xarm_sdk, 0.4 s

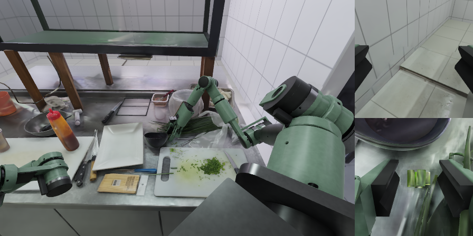R 610 -438 19, 23 46 -86, 90 -44 1, 37. L 604 341 176, 18 95 -25, 98 -19 0, 74. Base. Head -41 37. Camera 87 -37 631, 60 -52 -60, -66 -75 -1
right.set_servo_cartesian([610.2, -438.1, 18.8, 179.6, -30.8, 64.1])
right.set_gripper_position(423)
left.set_servo_cartesian([604.4, 340.9, 176.2, -179.6, -75.3, 78.7])
left.set_gripper_position(836)
base.move(0.0, 0.0, 0.0)
head.move(-40.9, 37.4)

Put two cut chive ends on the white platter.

right.set_servo_cartesian([610.5, -438.9, 18.4, 180.2, -30.6, 63.6])
right.set_gripper_position(265)
left.set_servo_cartesian([604.4, 340.9, 175.9, -179.2, -75.2, 78.2])
left.set_gripper_position(850)
